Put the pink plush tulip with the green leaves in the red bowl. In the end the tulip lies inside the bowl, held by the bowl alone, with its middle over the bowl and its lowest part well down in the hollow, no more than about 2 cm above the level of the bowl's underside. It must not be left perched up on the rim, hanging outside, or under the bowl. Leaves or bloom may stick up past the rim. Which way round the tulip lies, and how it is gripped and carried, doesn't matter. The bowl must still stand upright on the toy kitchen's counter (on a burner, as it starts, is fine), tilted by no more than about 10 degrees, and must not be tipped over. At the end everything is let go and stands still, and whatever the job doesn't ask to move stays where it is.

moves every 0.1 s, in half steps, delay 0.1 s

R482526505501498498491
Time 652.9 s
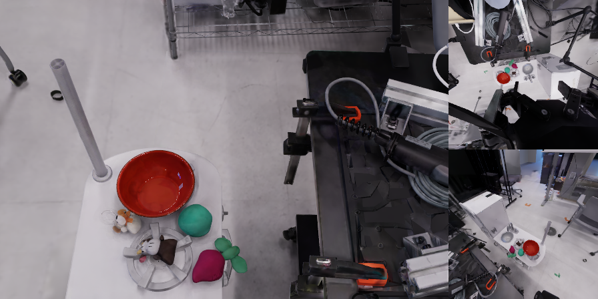C556 R551560321485598487487485402088e680501339

R464552507501496498491
R436594513502492497493
R416624518503488495500
R405646523503484492500
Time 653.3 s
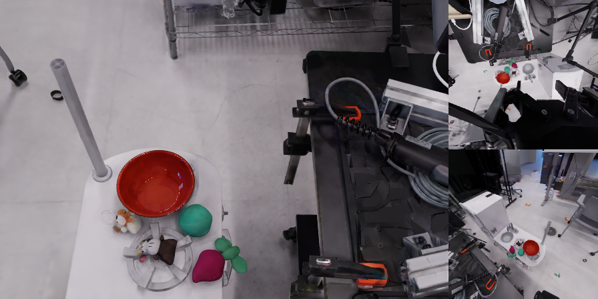C556 R545569322485598488489486402078e673497339

R398656526504482491500
R397660527505480489500
R398660526506478487500
R398662526507476486500
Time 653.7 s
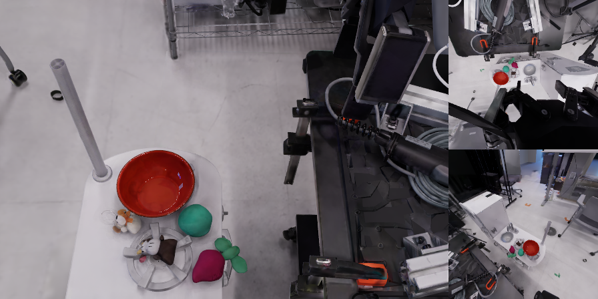C556 R533592325490599488496488401078e651486339

R397660525507476486500
R395662524506474487500
R396664522506474487500
R399670521506474487500
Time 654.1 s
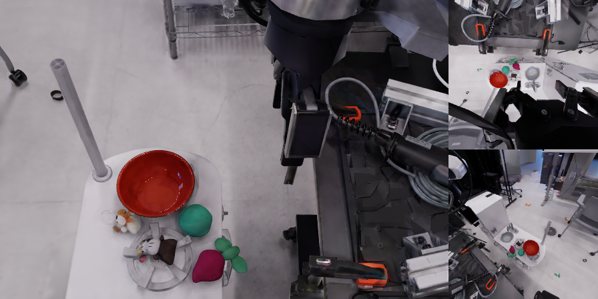C556 R522615328498599490506490401078e620483338

R402672521506474487500
R405674520508474488500
R409678521508472488500
R413680521508472488500
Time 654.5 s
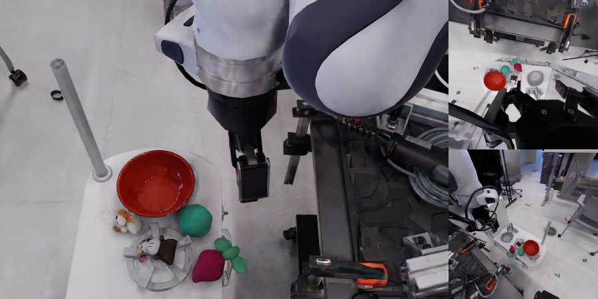C556 R511639330506600493517492402078e590491336

R418682522507474490500
R424684524506474492500
R428686524506476492500
R437686525506476492500
